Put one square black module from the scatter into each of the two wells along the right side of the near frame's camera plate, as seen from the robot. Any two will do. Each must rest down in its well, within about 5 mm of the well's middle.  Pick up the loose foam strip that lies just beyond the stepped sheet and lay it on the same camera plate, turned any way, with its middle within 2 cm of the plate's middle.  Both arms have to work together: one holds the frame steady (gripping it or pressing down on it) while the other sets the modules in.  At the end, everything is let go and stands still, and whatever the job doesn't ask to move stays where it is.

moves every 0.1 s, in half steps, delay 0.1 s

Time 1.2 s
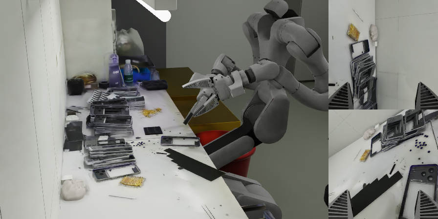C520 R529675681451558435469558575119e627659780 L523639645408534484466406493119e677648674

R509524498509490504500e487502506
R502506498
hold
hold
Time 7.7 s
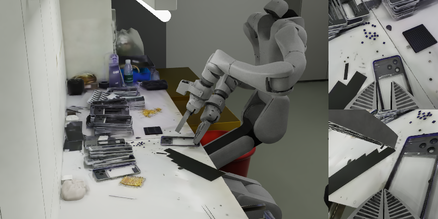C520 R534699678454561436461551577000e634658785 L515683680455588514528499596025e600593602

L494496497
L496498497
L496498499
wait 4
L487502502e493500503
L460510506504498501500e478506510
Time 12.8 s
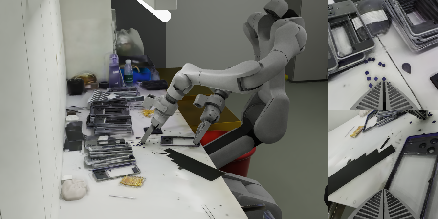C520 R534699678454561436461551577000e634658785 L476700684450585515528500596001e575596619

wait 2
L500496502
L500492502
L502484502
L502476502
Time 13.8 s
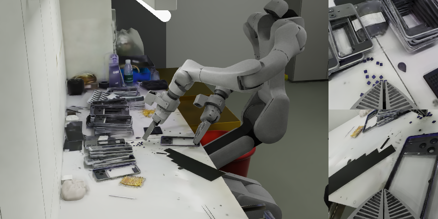C520 R534699678454561436461551577000e634658785 L478696685450586515528500596001e576595618

L504482501
L498488500
L496492499
L496492501
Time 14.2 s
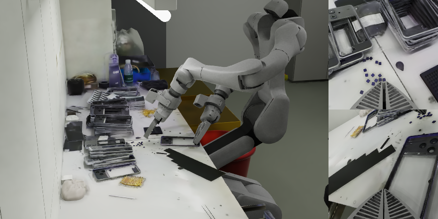C520 R534699678454561436461551577000e634658785 L480694686450586514528500596001e576594617

L496492501
L498496500
hold
hold
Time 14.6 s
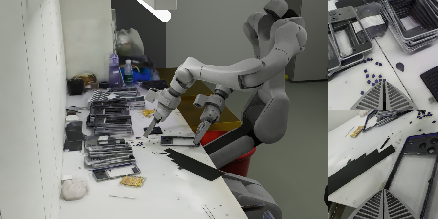C520 R534699678454561436461551577000e634658785 L479693685450586514529500596001e577594617

L518500512500506500499e510502492
L561504532501518504499e529506475
L597510546501524506499e546510464
L588510538501520504499e540510471
L542506516500508500499e519506485
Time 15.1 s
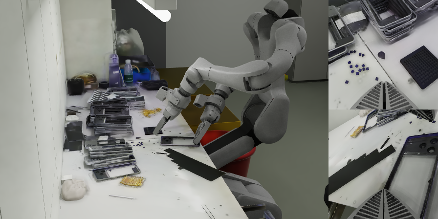C520 R534699678454561436461551577000e634658785 L492693693450584521540501591001e581594613

L510504502
L502504498
L504506501
L504504501
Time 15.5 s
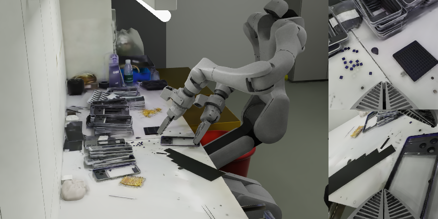C520 R534699678454561436461551577000e634658785 L495693694450584522542501591001e583595611

L502504500
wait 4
L508508500
L512514500
L511514498500500498499
L507510497
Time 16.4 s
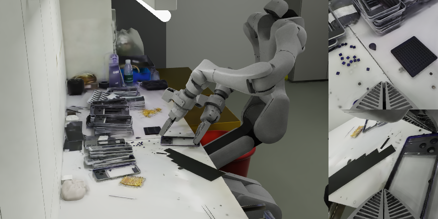C520 R534699678454561436461551577000e634658785 L497696694451585522543501591001e584596611

L504506499
L504508499500500498499
L502506498
L502506498
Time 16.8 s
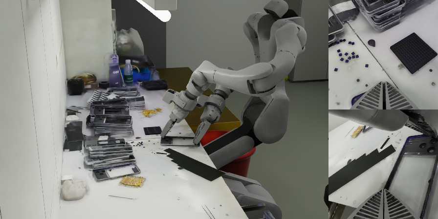C520 R534699678454561436461551577000e634658785 L498697694453585522542500591001e584596611

L504506501
L504506499
hold
hold
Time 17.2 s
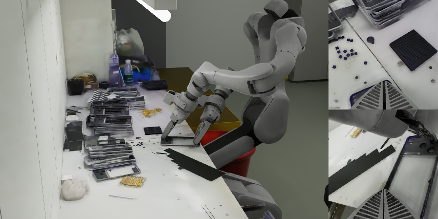C520 R534699678454561436461551577000e634658785 L499698694453586522543500590001e584597611

hold
L496498499
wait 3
L500500500500500498514
L500502500500500498505
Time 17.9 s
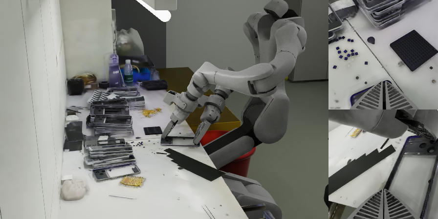C520 R534699678454561436461551577000e634658785 L499699694453585522542500591002e585597611

hold
hold
L502500502498500500506
L502500502498500500506
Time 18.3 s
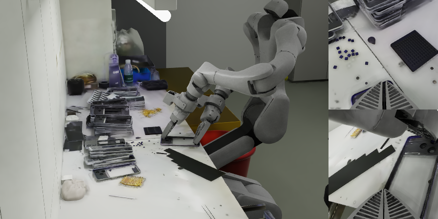C520 R534699678454561436461551577000e634658785 L499699694453585522542500591003e584597611

hold
hold
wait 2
L500496498
L500492498
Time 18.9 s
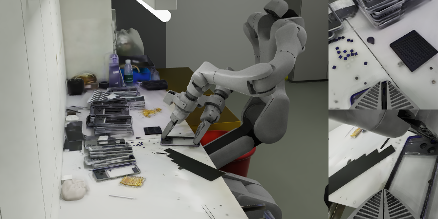C520 R534699678454561436461551577000e634658785 L499699694453586522542500591005e584597611

L496482499
L494476499500502500500
L488474498500504502530
L486474497502502502530
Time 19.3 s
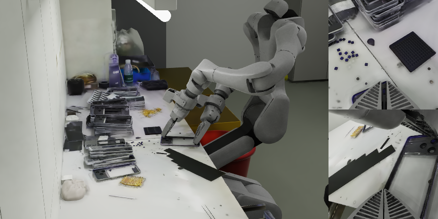C520 R534699678454561436461551577000e634658785 L499696694454586522543500590013e584595611

L482476497502502500515
L482478497
L488486498
L496492501
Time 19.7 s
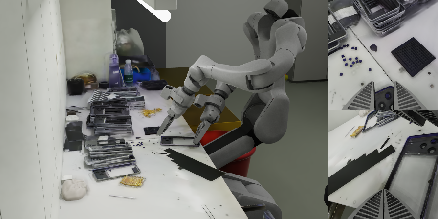C520 R534699678454561436461551577000e634658785 L497692693454586523544500590034e583593611

L498496502
L498496502
L498498502
L498498502
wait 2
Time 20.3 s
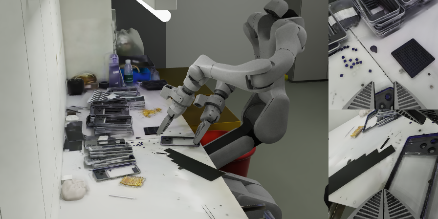C520 R534699678454561436461551577000e634658785 L496691693454586523544500590034e583593612

L483502495500498502500e493502505
L443510479500488502500e480506517
L402518458500478502500e466510528
L384522449501474504500e461510535
L393518453501476504500e465508534
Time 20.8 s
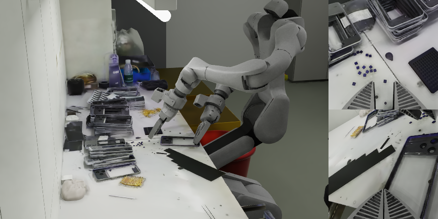C520 R534699678454561436461551577000e634658785 L483695687452586518535500594034e579594615

L429512466499484504500e475506526
L468504488499492504500e489504512
L490500500
hold
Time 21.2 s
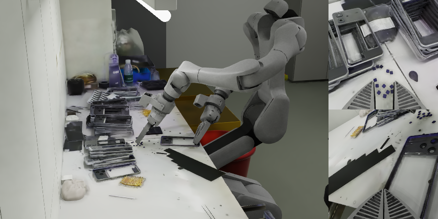C520 R534699678454561436461551577000e634658785 L472697681449585514526500597034e574595619

hold
hold
L504506499500500500476
L508510500500500498476
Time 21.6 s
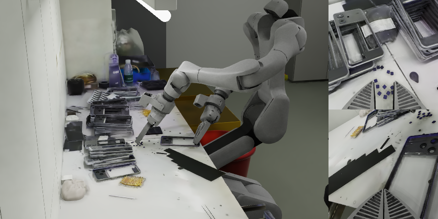C520 R534699678454561436461551577000e634658785 L472697681448584513526501597027e574595619

L511512498500500498490
L508512500
L508512500
L508512500500500498500
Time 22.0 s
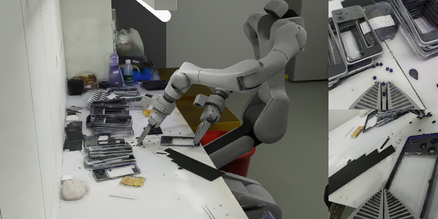C520 R534699678454561436461551577000e634658785 L473698681449585513526500597009e575595619

L506510499
L504508499
L506508499
L506508499
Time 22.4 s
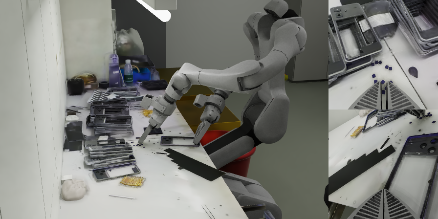C520 R534699678454561436461551577000e634658785 L474699681449585514526500597009e575596619

L504506499
L503504496
L501504496
L500504498
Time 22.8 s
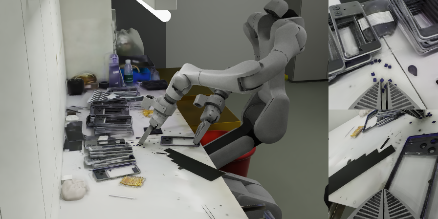C520 R534699678454561436461551577000e634658785 L474700682449585514526500597009e575596619

hold
hold
hold
L500502500500500498491
L500502498500500498491
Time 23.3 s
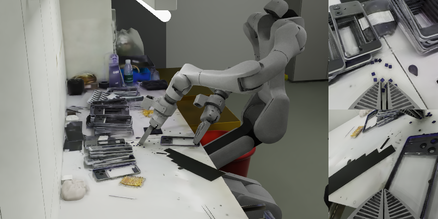C520 R534699678454561436461551577000e634658785 L474700681449585514526500597005e575596619

L500500500500500500500
L500500500
hold
hold
